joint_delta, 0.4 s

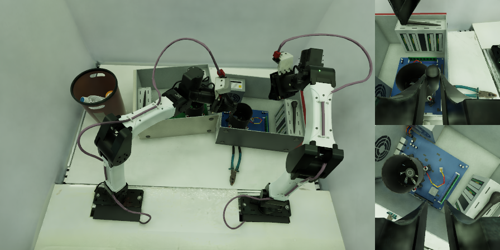R joints -7 97 108 -70 -22 -27, 381 -300 280, 52 31 -80, 46 -89 -5, 24. L joints -42 106 88 4 50 12, 309 -137 289, -4 -99 -15, -100 5 -2, 17. Camera -170 11 990, 48 3 -88, 6 -100 0

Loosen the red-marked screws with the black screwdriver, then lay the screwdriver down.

R500500500500500500501 L505546440632515502483
